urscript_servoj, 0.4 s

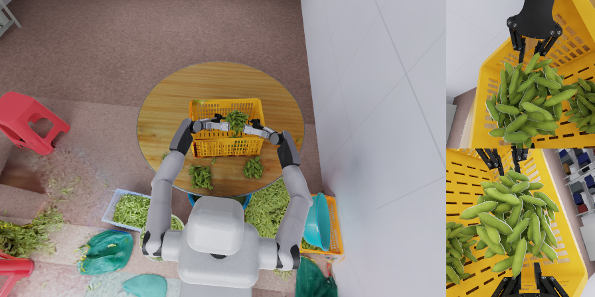R joints 66 25 -59 -43 1 -7 33, 737 -113 196, 70 54 -48, 66 -22 72, 17. L joints -68 11 52 -34 14 -10 -40, 741 44 199, 63 -56 -53, -68 -7 -73, 17. Camera -107 -1 1309, 51 2 -86, 9 -100 2
servoj([1.1455, 0.4301, -1.0319, -0.7510, 0.0129, -0.1233, 0.5837]) # right
rq_move(194) # right
servoj([-1.1819, 0.1949, 0.9014, -0.5889, 0.2410, -0.1684, -0.6980]) # left
rq_move(192) # left

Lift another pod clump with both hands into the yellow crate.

servoj([1.1475, 0.4582, -1.0233, -0.7485, 0.0270, -0.1699, 0.6019]) # right
rq_move(191) # right
servoj([-1.1809, 0.2295, 0.8973, -0.6057, 0.2285, -0.2052, -0.7097]) # left
rq_move(191) # left
